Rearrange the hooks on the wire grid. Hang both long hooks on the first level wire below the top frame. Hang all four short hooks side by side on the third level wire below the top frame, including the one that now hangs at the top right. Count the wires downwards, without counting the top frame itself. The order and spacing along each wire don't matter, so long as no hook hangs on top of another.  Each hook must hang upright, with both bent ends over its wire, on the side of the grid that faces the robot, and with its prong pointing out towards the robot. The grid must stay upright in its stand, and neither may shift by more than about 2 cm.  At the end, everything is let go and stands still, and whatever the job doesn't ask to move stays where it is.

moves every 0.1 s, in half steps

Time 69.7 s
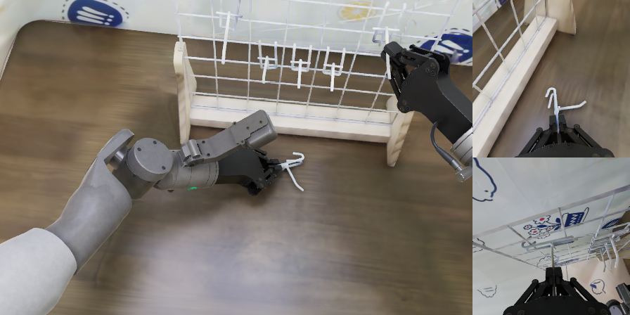C565 R543651361441501581481597485005e576665228 L518722352577557528534500406004e429651270

R496508498500498500520 L500466498
R501504494500500500514 L502440500502500496497
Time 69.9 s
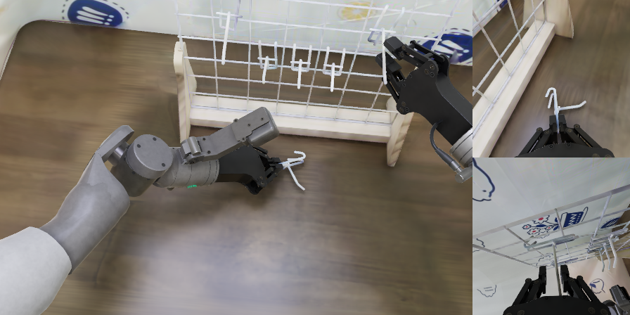C565 R543651361441501581481597485020e576665228 L518718352577557528534500406004e427650270

R507502487 L504422500503500492497
R514502478 L515408488509498475497
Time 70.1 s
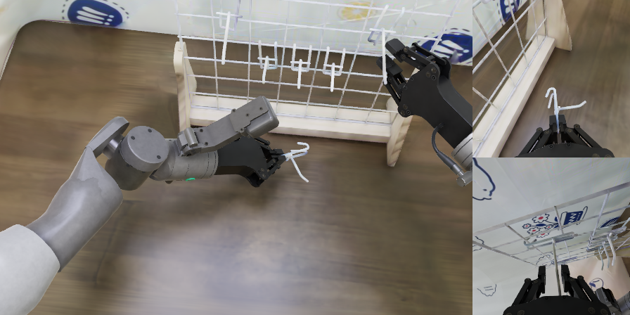C565 R544651360441501581481597485021e576665227 L519709352580552529534500406004e423649268

R519502474 L524402477514498460497
R524506459502500496500 L525412469513498456497
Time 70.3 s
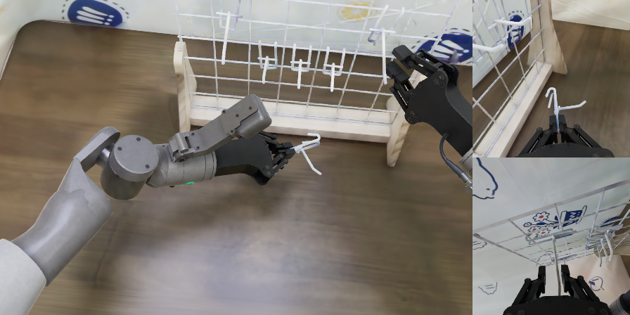C565 R546651357441501581482597485021e577666224 L522698349587538532534500406004e420651264

R528508445503502494500 L525414471513498456497
R513526428514504478500 L527416469513498456497
